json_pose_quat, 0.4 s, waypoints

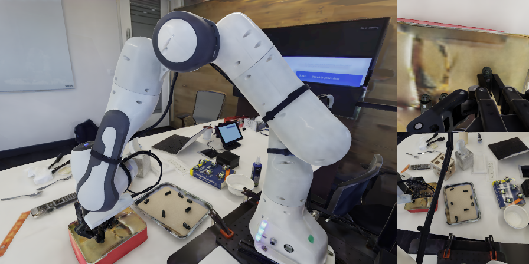R 431 356 83, -1 0 -100, -15 99 0, 14. Camera -131 487 664, 65 -68 -35, -70 -71 6
{"arm": {"position": [0.431, 0.356, 0.083], "rotation": [0.004, 0.076, -0.997, -0.001], "gripper": 0.014}}

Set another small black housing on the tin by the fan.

{"arm": {"position": [0.437, 0.357, 0.075], "rotation": [0.000, 0.074, -0.997, -0.002], "gripper": 0.000}}
